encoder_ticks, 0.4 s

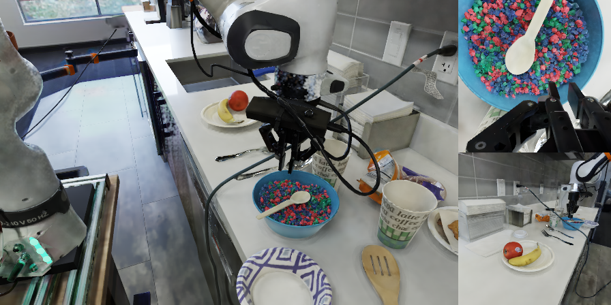R joints -10 7 4 -129 1 135 -56, 521 -46 104, -4 2 -100, -76 65 4, 17. Camera 299 -531 485, 16 82 -55, 97 -22 -4
1935,2132,2099,576,2060,3587,1407,17

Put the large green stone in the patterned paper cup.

1936,2105,2099,516,2048,3643,1386,18
